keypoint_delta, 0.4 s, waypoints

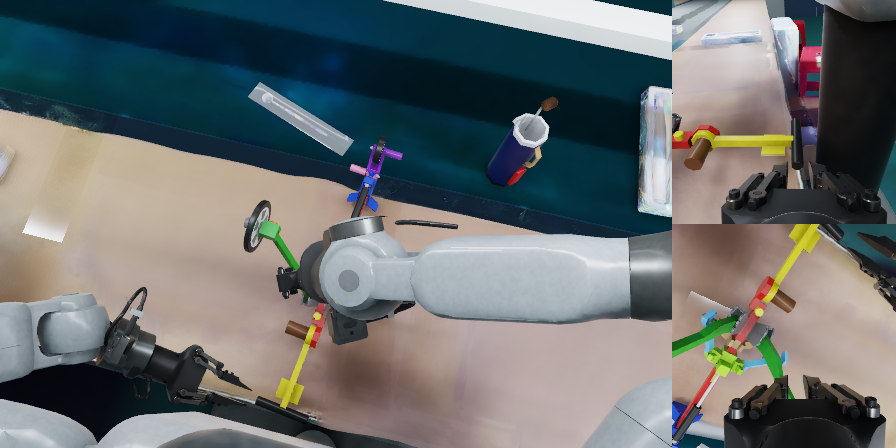R -68 880 183, -31 93 18, -93 -26 -28, 19. L -152 985 8, 81 50 -32, -37 0 -93, 25. Camera 1060, 0 96 29, 100 0 0

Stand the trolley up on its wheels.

R525487523463489509474488473 L433438543514510542495511538
